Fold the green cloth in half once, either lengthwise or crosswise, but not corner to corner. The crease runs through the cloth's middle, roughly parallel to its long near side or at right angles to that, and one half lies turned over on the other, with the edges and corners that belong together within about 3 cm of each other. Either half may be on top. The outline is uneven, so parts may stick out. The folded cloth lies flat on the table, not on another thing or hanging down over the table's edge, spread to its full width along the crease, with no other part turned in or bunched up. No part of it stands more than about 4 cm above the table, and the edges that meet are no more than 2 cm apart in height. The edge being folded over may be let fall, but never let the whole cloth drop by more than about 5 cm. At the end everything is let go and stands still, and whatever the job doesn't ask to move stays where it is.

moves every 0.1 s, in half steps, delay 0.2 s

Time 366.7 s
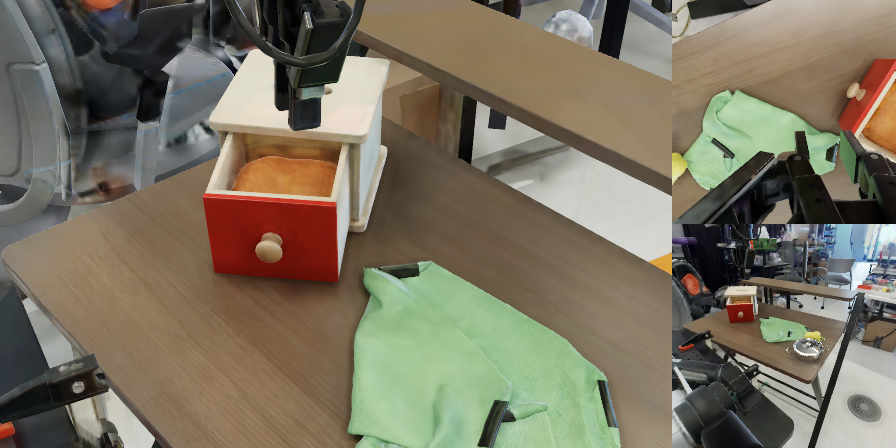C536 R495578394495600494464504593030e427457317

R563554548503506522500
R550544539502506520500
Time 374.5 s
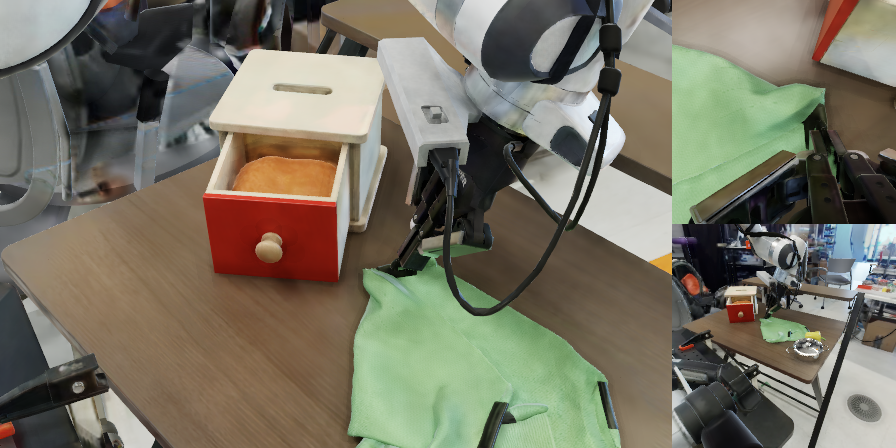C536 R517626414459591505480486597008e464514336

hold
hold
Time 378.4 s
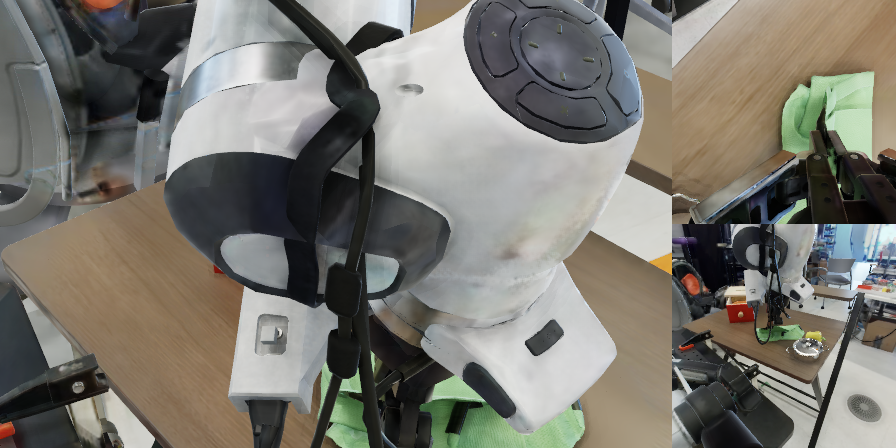C536 R510614361486591539507461592008e450469295

R529498518508504500492
R527498519508504500492
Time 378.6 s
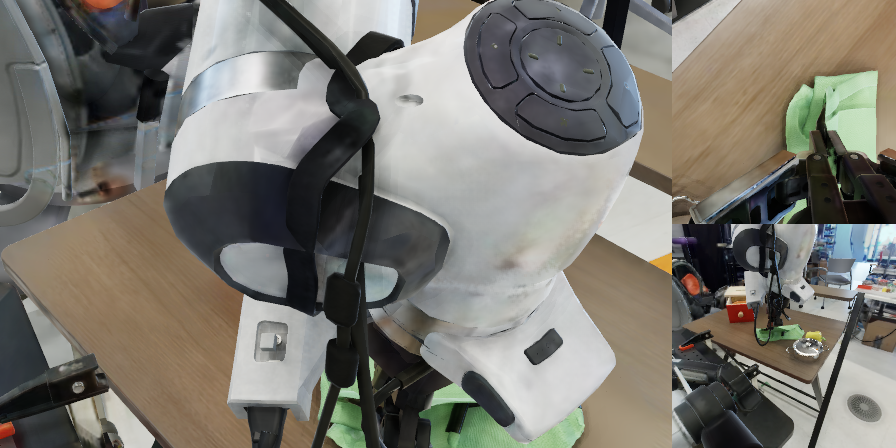C536 R509615361486591539507461592008e450470295

R527498519506504500492
R527498519506502500492
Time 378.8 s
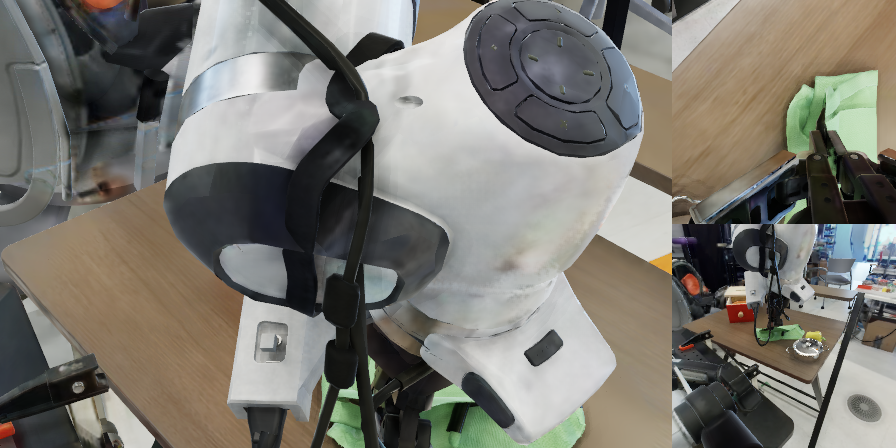C536 R510615361486591540508461592008e450470295

R524500516
R515502514
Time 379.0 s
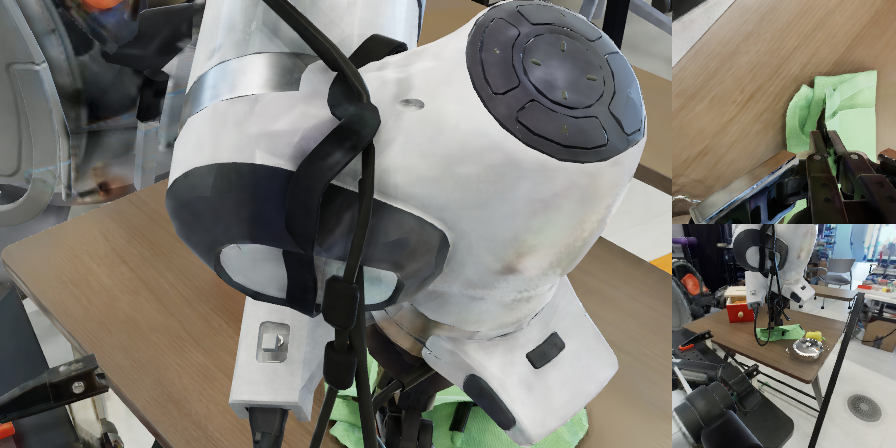C536 R511614361487590541509460591008e451470295

R505502509
R499500504
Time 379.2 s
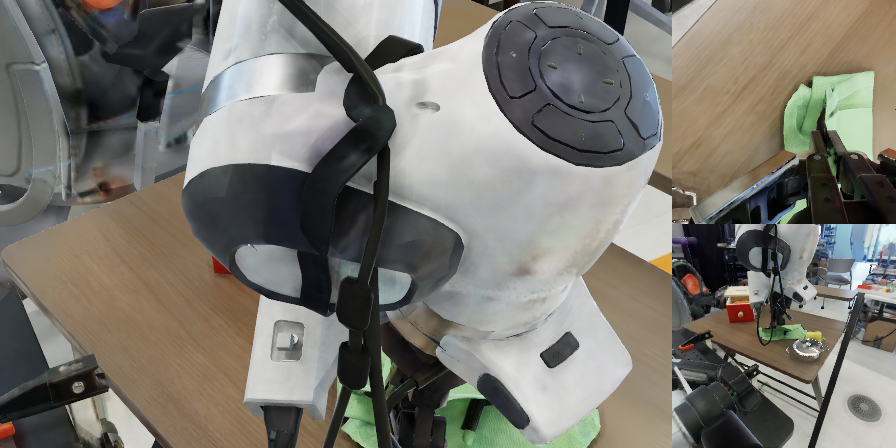C536 R513614362488590542509459591008e452471295

R496498501
R495498497
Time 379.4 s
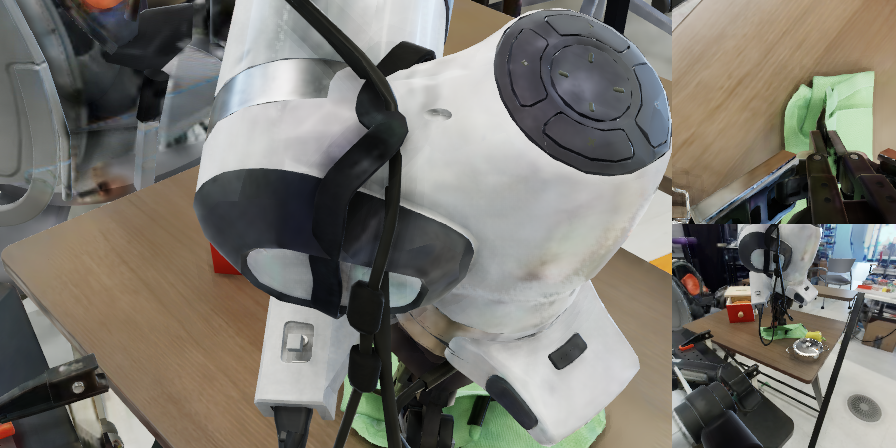C536 R514615363488590543509458590008e452472295

R494498495
R494498495
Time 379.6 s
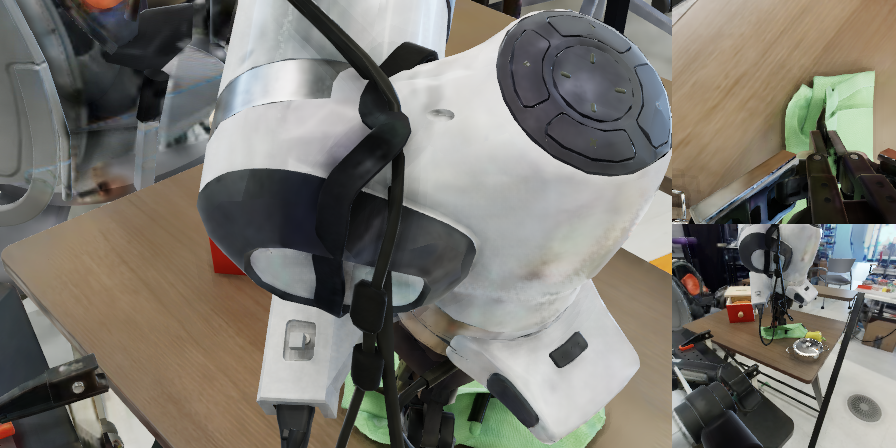C536 R514615364487589543509458590008e453472295

R496498495
R497496497
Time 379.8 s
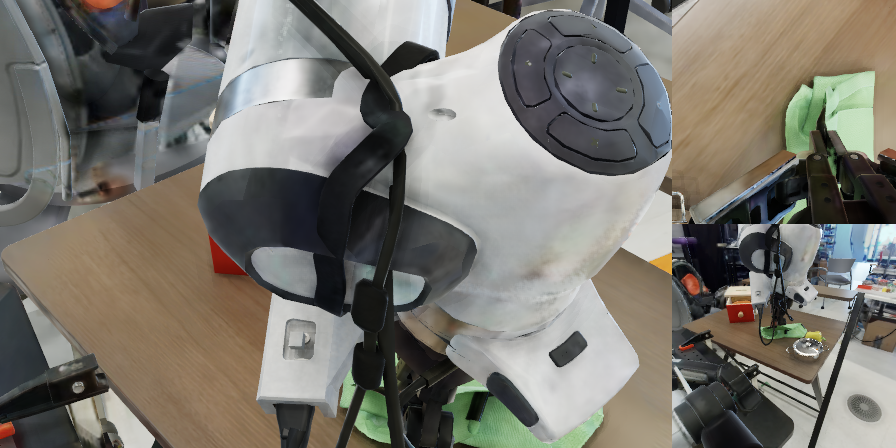C536 R513615364487589543509458590008e453472295

R499496496
R499496496
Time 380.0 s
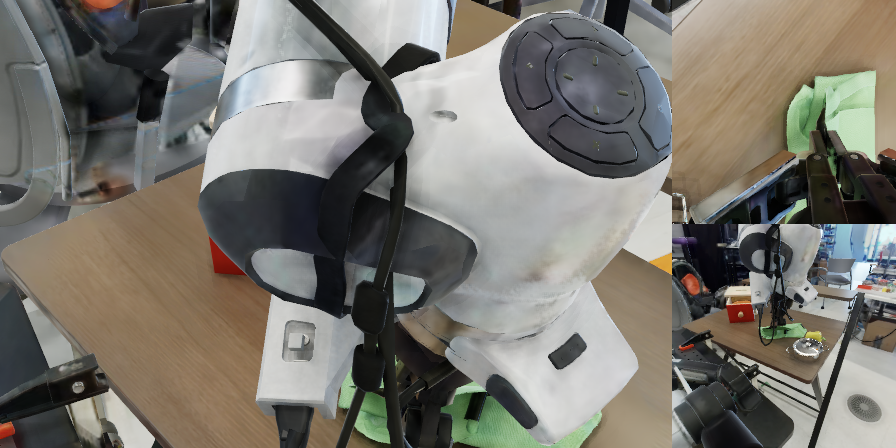C536 R513615363486589543509458590008e453472295

R499496496
R499496498
R499496498
R498496499
hold
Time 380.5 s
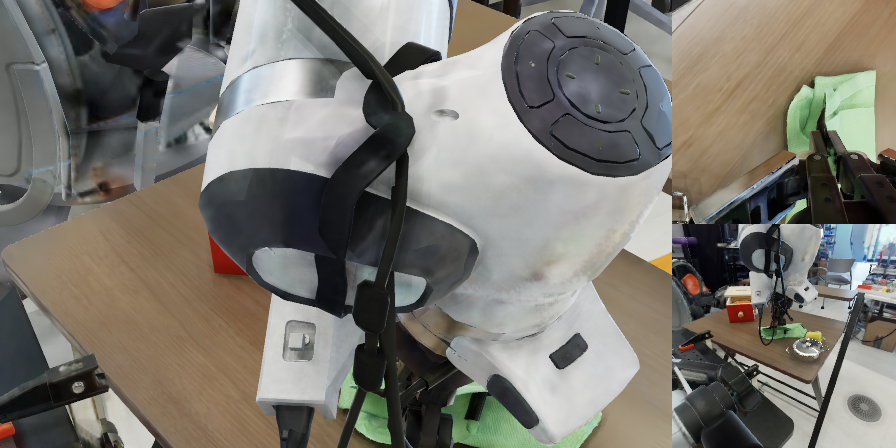C536 R513615363486589543509458590008e453472295

hold
R497502497
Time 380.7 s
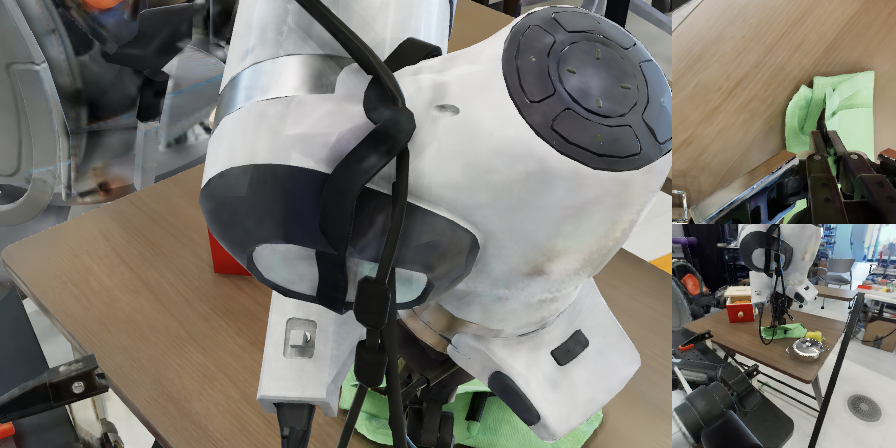C536 R513614363487589543508458590008e452471295

R497502497
R497502497
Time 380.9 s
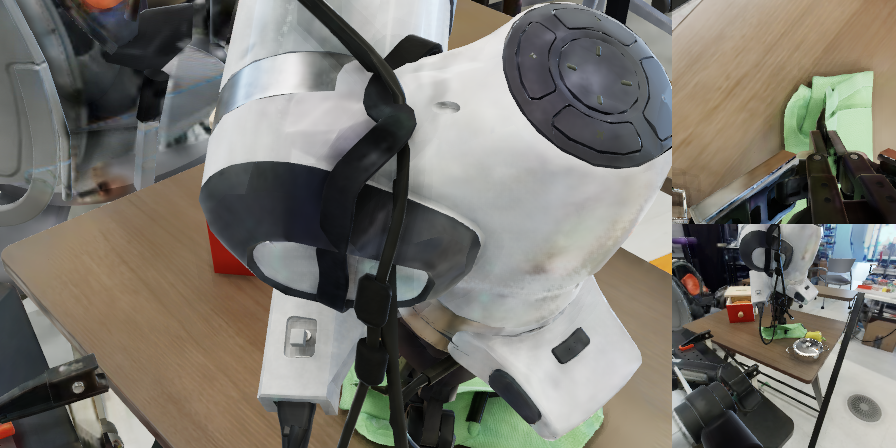C536 R513614363487590542508458591008e452471295

R496502499
hold
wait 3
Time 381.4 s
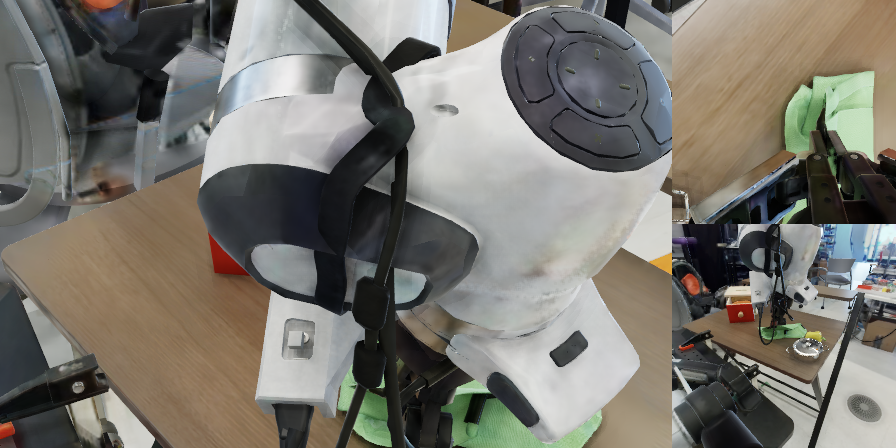C536 R513614363486590542509458591008e452471295

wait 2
R502500499500502500540
R502500499500502500540
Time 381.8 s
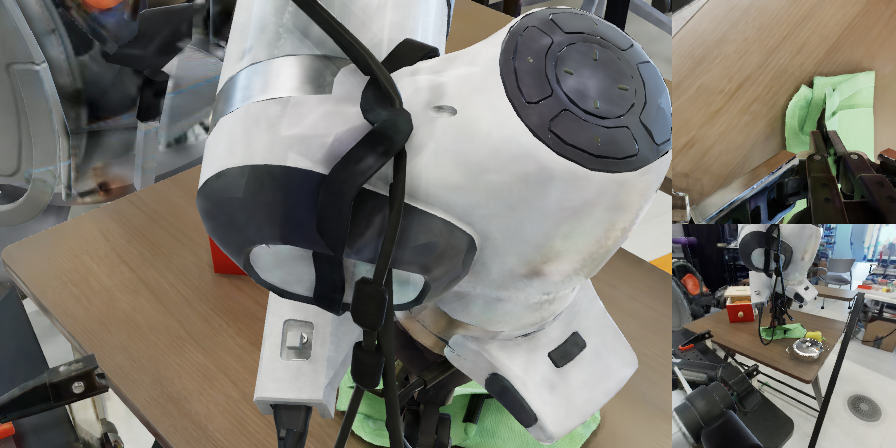C536 R513614363486590542509459591008e452471295

R502500501500502500540
R502500499500502500531
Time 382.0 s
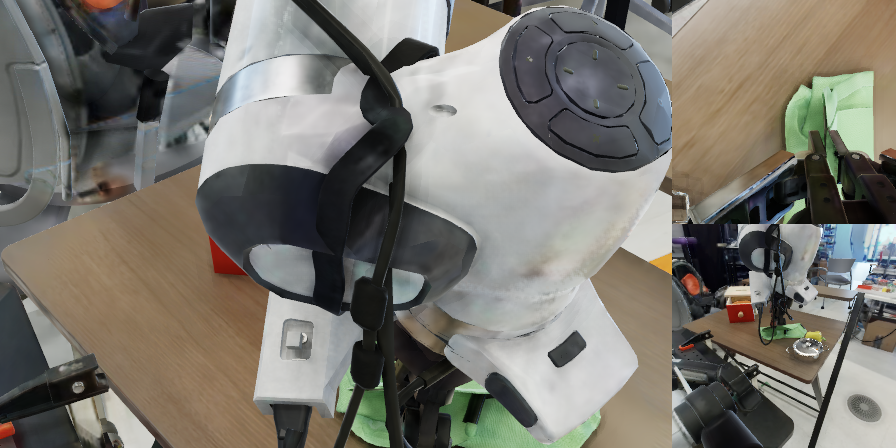C536 R513614363486590542509459591014e452471295

R502500501500502500522
R502500501500502500513
